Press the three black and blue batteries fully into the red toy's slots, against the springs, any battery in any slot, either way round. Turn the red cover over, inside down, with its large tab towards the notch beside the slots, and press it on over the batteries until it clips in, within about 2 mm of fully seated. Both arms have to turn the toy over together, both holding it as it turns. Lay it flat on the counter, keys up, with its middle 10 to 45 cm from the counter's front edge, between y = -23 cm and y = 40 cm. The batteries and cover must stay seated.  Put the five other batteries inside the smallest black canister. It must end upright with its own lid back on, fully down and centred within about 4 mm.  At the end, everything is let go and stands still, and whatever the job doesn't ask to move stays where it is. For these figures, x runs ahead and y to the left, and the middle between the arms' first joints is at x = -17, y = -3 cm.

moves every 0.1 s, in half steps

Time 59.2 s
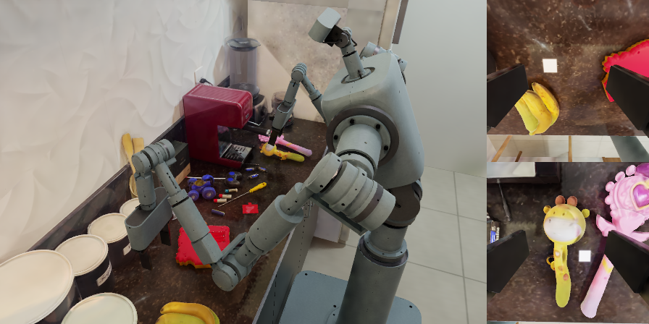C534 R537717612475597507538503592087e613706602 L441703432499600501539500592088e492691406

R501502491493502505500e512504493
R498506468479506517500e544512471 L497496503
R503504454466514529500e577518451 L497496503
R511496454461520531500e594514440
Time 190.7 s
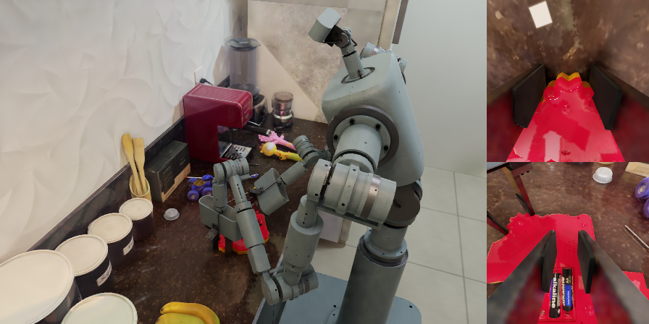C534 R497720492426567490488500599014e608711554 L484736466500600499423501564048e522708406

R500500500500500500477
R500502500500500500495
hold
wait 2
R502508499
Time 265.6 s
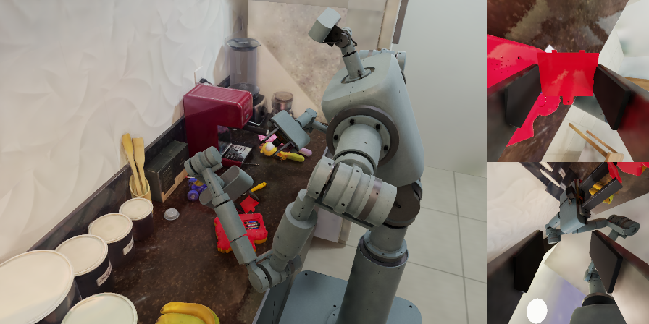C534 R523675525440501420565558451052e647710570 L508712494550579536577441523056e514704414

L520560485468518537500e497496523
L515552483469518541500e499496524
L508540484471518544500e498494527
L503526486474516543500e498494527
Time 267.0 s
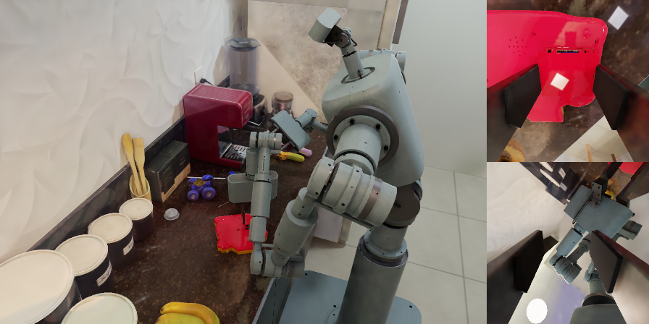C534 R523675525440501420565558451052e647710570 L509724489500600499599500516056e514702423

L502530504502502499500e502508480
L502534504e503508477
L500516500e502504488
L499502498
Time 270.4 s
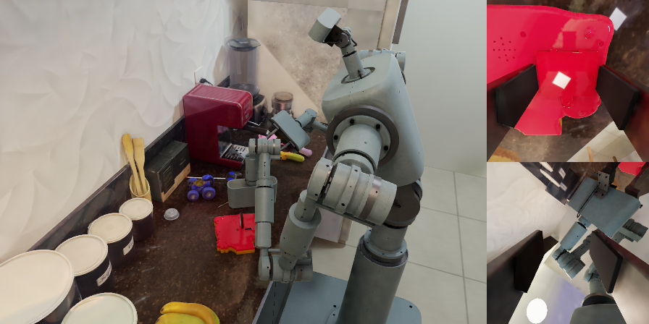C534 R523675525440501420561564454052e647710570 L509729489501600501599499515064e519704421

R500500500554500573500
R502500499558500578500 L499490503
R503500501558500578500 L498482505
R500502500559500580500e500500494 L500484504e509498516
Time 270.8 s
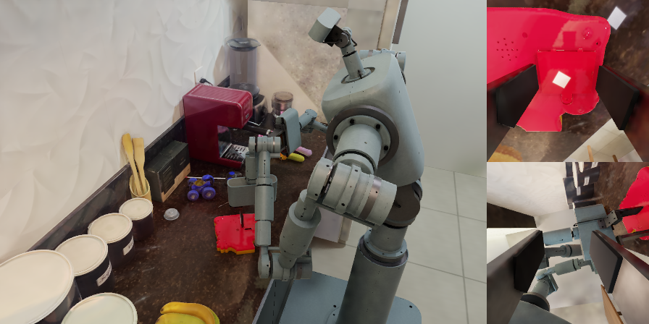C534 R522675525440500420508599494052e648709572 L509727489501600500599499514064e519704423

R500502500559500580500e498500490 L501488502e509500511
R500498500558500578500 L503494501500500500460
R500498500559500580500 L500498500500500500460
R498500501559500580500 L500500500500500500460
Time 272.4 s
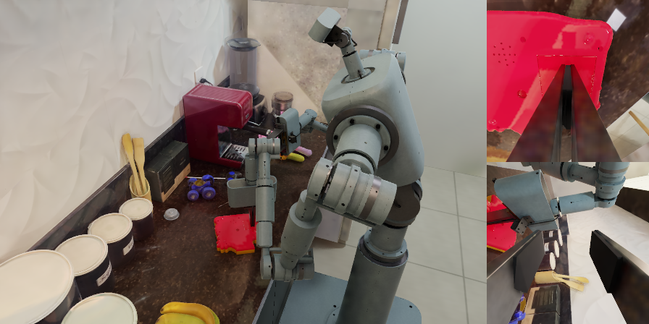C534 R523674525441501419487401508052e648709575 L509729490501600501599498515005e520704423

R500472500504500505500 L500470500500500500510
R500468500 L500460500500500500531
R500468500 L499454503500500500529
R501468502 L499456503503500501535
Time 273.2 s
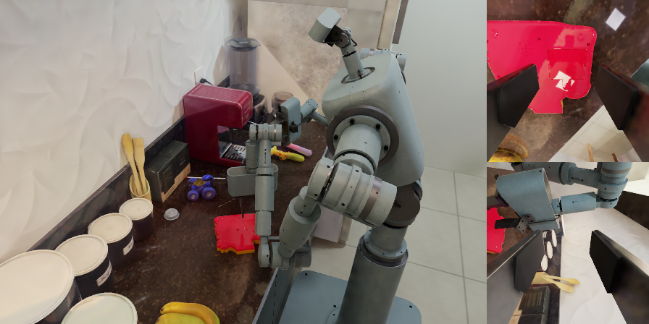C534 R523663524441501419488401507052e642710578 L509717490501600500599499514063e519701430

hold
L499500498e500500500
L494502496498502496500e499500498
L488506492499506492500e498500496
L482510488500508489500e497502493
L479512485500510485500e496502491
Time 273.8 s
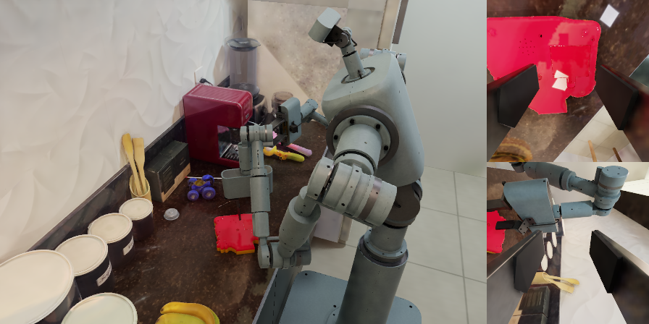C534 R523663524441501419488401507052e642710578 L507718488507600500599493510063e519701429

L477512481501514482500e496502491
L474514478502514480500e498502490
L472516475505516476500e497502488
L472514475511518474500e497502486
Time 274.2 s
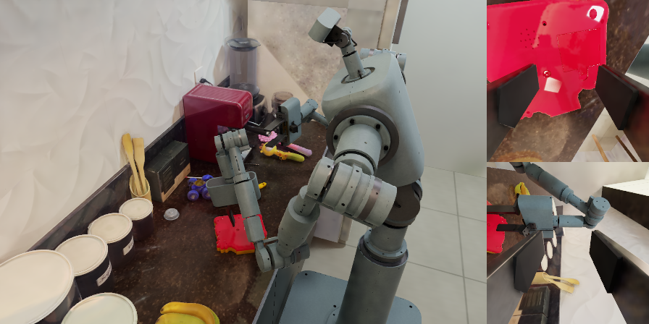C534 R523663524441501419488401507052e642710578 L502721484523597501597477497063e518702427

L472512475516516472500e499502487
L473512472521516472500e501502487
L473510472526516474500e501504487
L474506474532514474500e501502487
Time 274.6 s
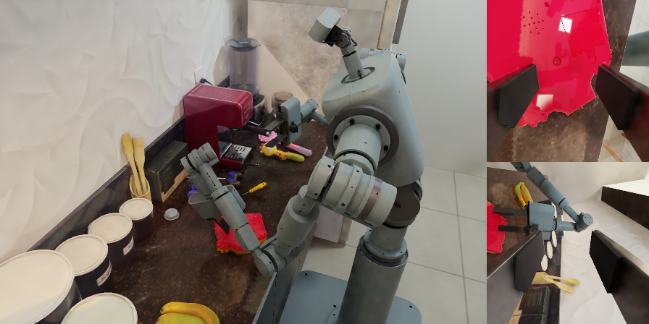C534 R523663524441501419488401507052e642710578 L496724478546588513587458475063e518702424

L477502475535512475500e502502488
L477500475539512480500e503502490
L475498476545508484500e504502490
L476494478549504487500e505502491
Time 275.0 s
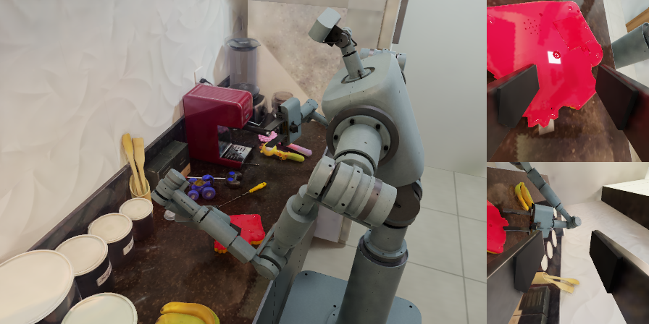C534 R523663524441501419488401507052e642710578 L491723473561571535577458453063e519703422

L476492479548504491500e504502494
L476490479547502494500e504500494
L476488479547498498500e505500496
L477486481544494501500e507502497
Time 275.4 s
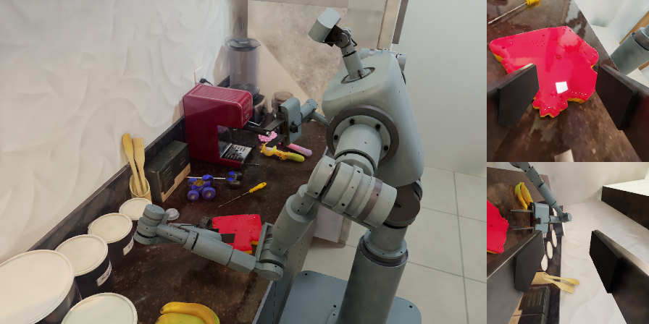C534 R523663524441501419488401507052e642710578 L487721468563552557576475440063e520703421

L478488483540494503500e506502498
L481490484535494505500e504500498
L483488485531492507500e504500498
L486490486524494505500e504500498
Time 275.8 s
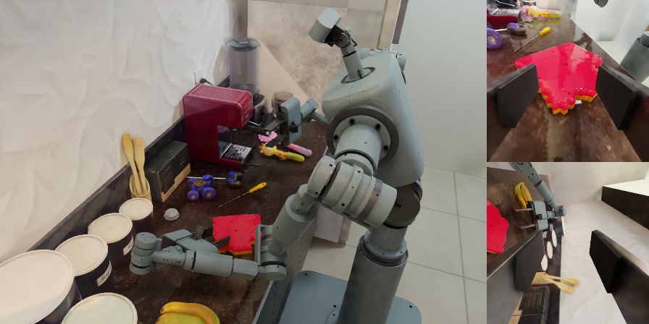C534 R523663524441501419488401507052e642710578 L483718465558538572579494439063e521703421

L489494489517496504500e500500500
L493496494510496503500e502500499
Le502500499
hold
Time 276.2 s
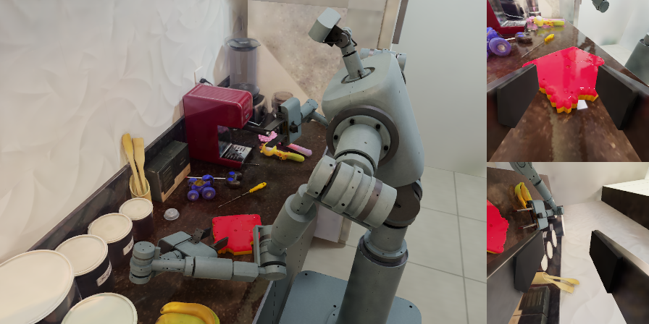C534 R523663524441501419488401507052e642710578 L482717464557534575580499440063e521703420

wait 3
L497512499
L497524499
L497528497500502500500
L497528497e499510461
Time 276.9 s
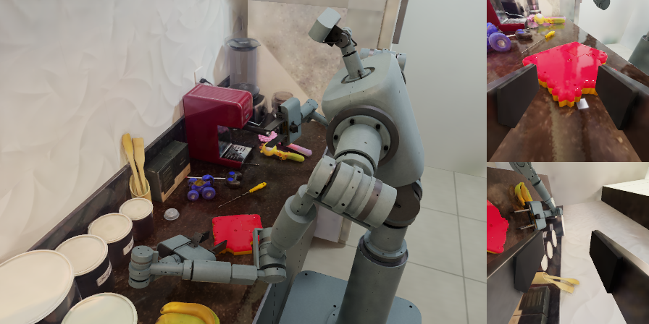C534 R523663524441501419488401507052e642710578 L480722464556533576580500440063e521704418

L497526497e500512459
L500528494
L503524503
L506522510
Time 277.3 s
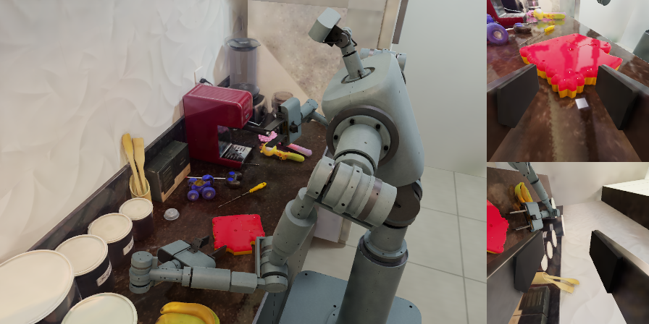C534 R523663524441501419488401507052e642710578 L480727464556534575580500440063e522705413

L509520511e508506482
L508518510e506506478
L508518508500502500500
L508514508
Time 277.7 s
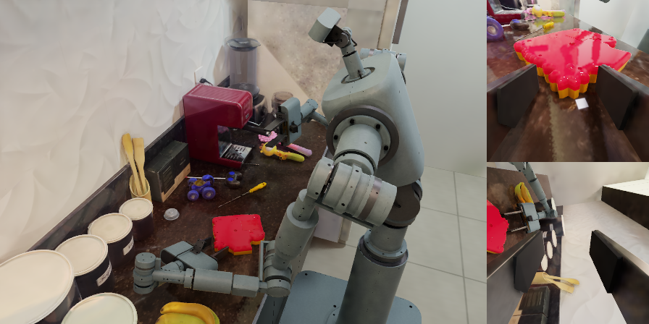C534 R523663524441501419488401507052e642710578 L482731467557534575580500440063e523706410

L507510506
L503504503500502500460
L500502500500502500460e497502486
L497500499500500500460e499502487
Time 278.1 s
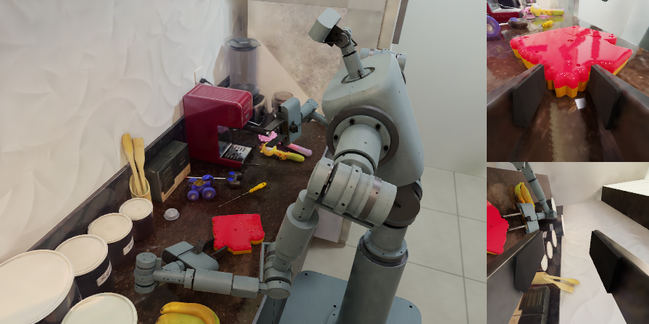C534 R523663524441501419488401507052e642710578 L482732468557534575579500439048e524707409

L501500497500500500460
L500500500500500500460
L500496500
L500490500
L500468500
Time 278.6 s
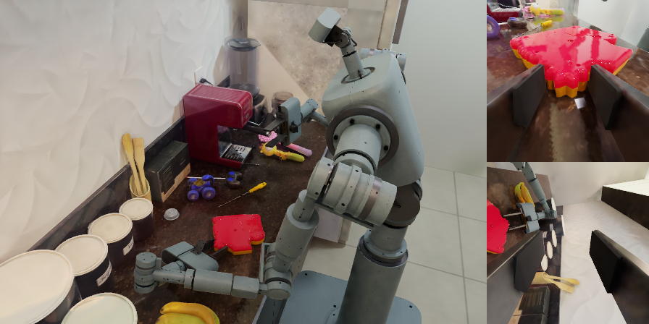C534 R523663524441501419488401507052e642710578 L482731467558534574579499439048e524707409

L500448500
L499468503e499502492
L499492503e500502485
hold
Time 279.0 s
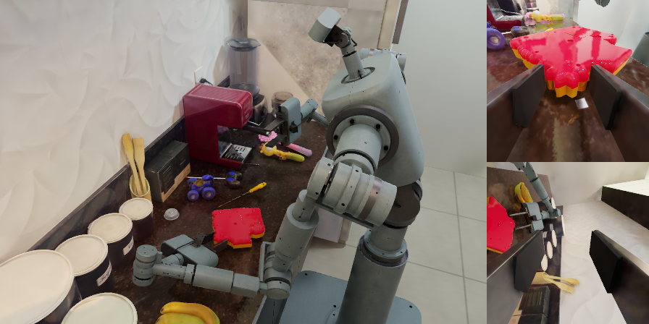C534 R523663524441501419488401507052e642710578 L482725468557534575579500439048e523707409

hold
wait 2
L499494503e498500501
L493476509499498498490e492496506
L489450520e486494512
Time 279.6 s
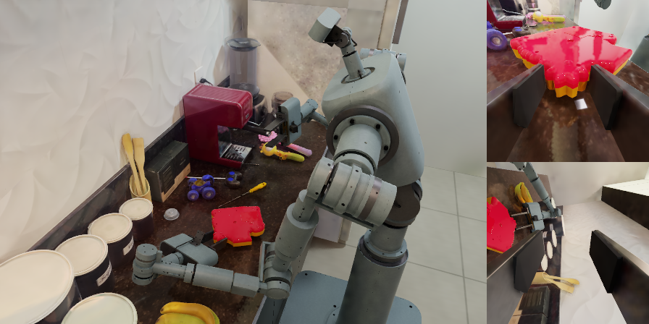C534 R523663524441501419488401507052e642710578 L481722468557534575580498440048e522706410

L485428528498498496490e477490518
L485410532498498494490e472486522
L490396532498498496490e469484524
L496390532498498496490e468482526
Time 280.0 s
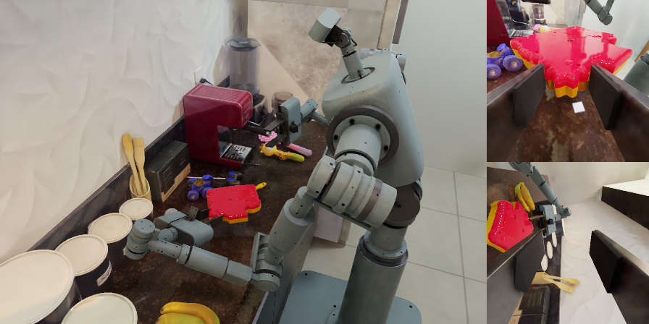C534 R523663524441501419488401507052e642710578 L479704474557533575581494442048e517704413

L501386530498500496490e466478529
L510388524498500496490e466478527
L517394519497500497490e468478526
L521406515497502497490e469478526
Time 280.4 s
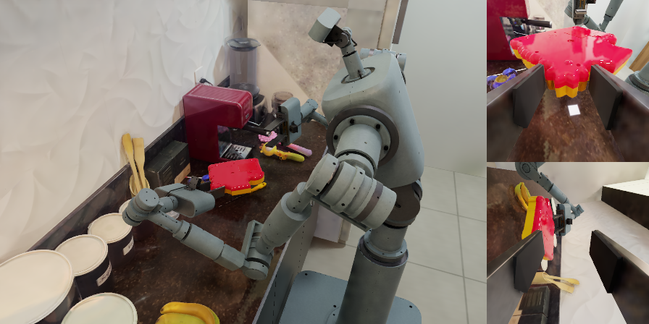C534 R523663524441501419488401507052e642710578 L481681479558533574581488442048e510699419

L522420511497502497490e472478522
L520436507496502500490e477482518
L517452504e484486513
L510472503500500500490e492492508
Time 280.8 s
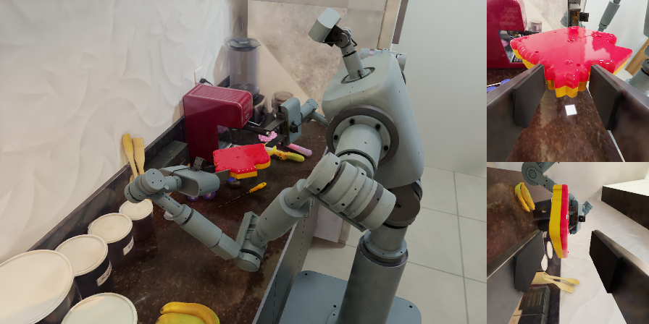C534 R523663524441501419488401507052e642710578 L485666481559534573580486442048e505695423

L503492501e497498503
L500500500
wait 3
R479504476e482504483
R446510427e448512457
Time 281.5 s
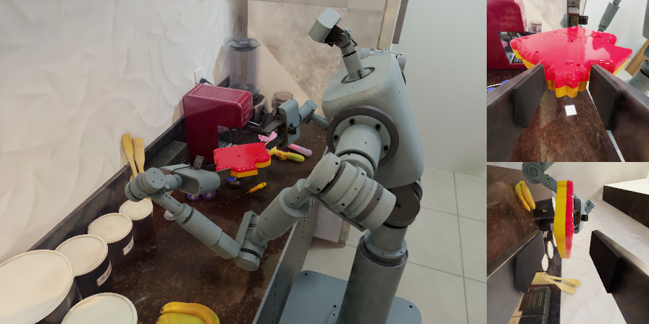C534 R520665520441502419488401507052e640711576 L486665481560534573580485442048e505695423

R445506412501498502500e443510450
R477500453e470504474
R498496490
hold
